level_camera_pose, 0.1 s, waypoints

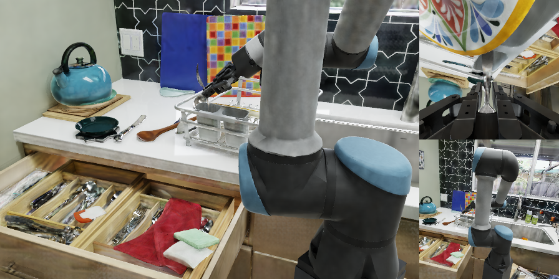R 0 321 983, -73 65 22, -15 16 -98, 15. Camera 749, 0 43 90, 100 0 0
R500580496427565522485516402015

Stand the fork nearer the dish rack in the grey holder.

R501587496427565521485516402032
